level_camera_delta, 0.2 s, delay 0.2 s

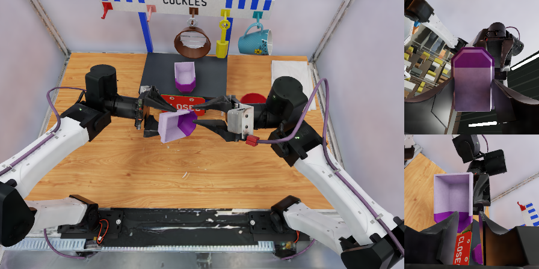R -3 491 304, -100 0 -5, -4 -70 71, 29. L -70 536 315, 99 13 -9, 16 -81 56, 57. Camera 855, 1 89 46, 100 -2 0

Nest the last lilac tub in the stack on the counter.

R481501506500503500501 L500500500500500500485
